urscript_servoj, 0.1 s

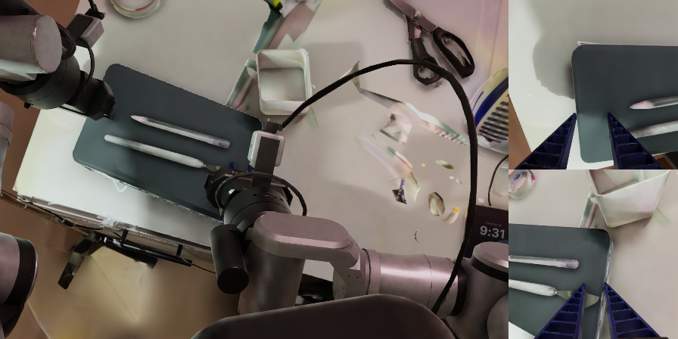R joints -30 -19 63 -109 9 84 6, 351 -12 42, 64 4 -77, -28 -92 -28, 27. L joints -61 29 -30 -41 57 81 107, 476 195 42, 1 -20 -98, -48 -86 17, 42. Camera 163 -2 1009, 18 -3 -98, -16 -99 0
servoj([-0.5241, -0.3395, 1.0921, -1.8991, 0.1563, 1.4659, 0.1048]) # right
rq_move(188) # right
servoj([-1.0639, 0.4985, -0.5200, -0.7102, 1.0027, 1.4058, 1.8616]) # left
rq_move(151) # left

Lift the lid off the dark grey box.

servoj([-0.5304, -0.3348, 1.0918, -1.8942, 0.1568, 1.4466, 0.1060]) # right
rq_move(191) # right
servoj([-1.0624, 0.4886, -0.5232, -0.7154, 1.0094, 1.4148, 1.8575]) # left
rq_move(152) # left
